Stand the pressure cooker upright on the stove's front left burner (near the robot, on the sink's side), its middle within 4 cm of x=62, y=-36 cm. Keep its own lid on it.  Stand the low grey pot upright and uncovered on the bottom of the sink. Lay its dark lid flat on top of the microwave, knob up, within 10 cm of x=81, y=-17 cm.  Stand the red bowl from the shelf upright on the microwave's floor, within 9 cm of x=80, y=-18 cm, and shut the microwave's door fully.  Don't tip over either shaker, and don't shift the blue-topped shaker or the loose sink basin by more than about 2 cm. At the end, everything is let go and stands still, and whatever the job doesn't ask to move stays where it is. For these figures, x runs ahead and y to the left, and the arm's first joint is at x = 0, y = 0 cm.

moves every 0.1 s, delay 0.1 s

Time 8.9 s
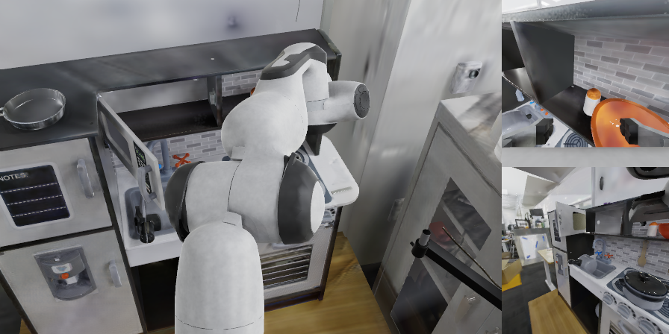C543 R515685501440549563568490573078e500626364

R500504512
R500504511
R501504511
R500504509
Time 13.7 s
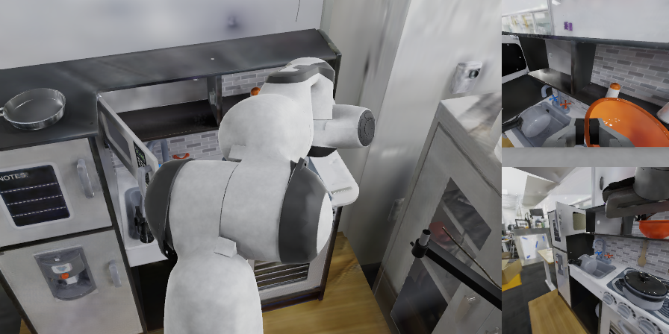C543 R512682477440548564569491571006e498609345

R460497484504504500500
R467497488503503499500
R467496487503503499500
R466494487503503499500
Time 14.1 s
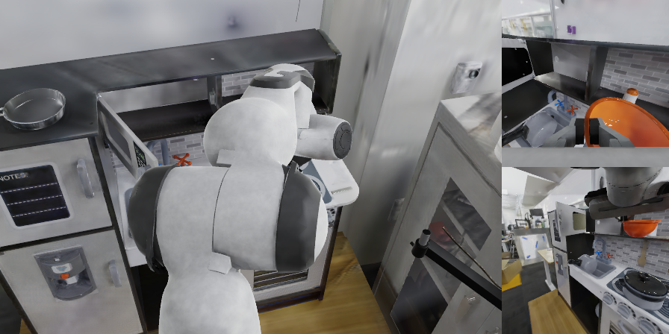C543 R500682472441545567571491569006e495605339

R462494486503503499500
R469495488503503499500
R466494489503502499500
R465494491503502499500
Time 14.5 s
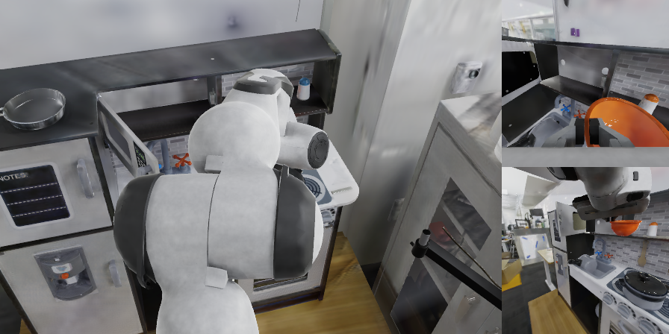C543 R489681467441543569573491568006e493603334

R461494491503502499500
R468494494503502499500
R466495501503501499500
R465495508503500499500
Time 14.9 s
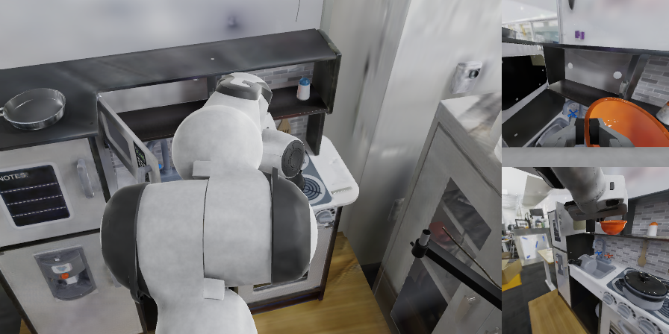C543 R477681464441540570573491567006e491602331

R461496513503499498500
R469496515502499498500
R469497524502498498500
R470498534502498498500
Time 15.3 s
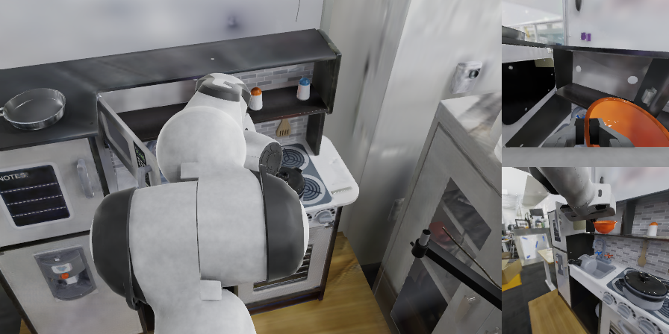C543 R465680463438539568571491570006e489602331

R467500544502497498500
R472503543501498498500
R471506547500498498500
R469508549499497498500
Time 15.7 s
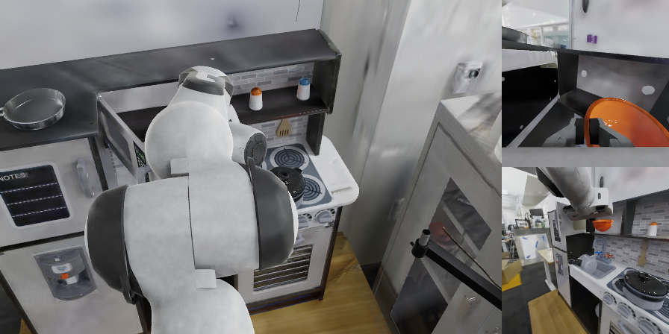C543 R457679468435537566568489572006e487603335

R467507551499497498500
R472506546499497497500
R477509545499498497500
R484510543499499497500
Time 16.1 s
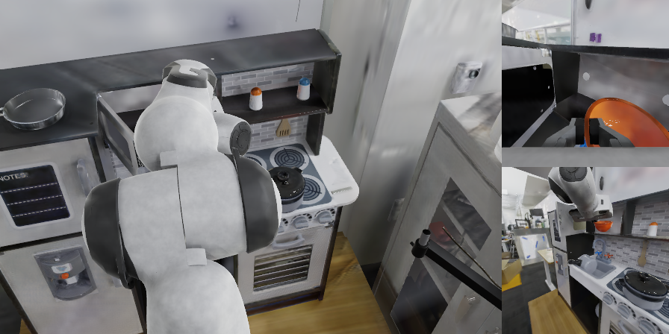C543 R448680476432537564565490575006e483608342

R488510540499500497500
R490510538499500497500
R491509534499500497500
R492508531500500497500
